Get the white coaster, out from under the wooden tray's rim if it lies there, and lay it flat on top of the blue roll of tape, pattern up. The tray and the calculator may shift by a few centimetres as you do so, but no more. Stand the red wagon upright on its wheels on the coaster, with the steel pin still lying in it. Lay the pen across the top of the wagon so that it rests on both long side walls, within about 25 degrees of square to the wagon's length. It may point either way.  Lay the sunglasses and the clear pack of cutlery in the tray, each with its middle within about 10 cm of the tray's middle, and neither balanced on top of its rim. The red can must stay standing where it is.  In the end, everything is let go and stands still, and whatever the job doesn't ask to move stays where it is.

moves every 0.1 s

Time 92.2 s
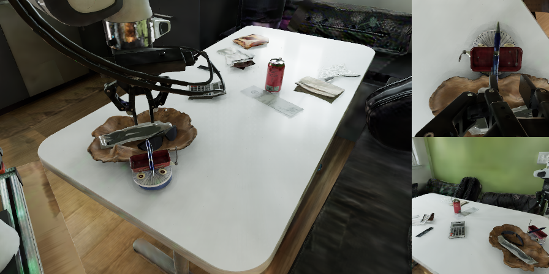C537 R469589388500600499404500473032e397455323

done
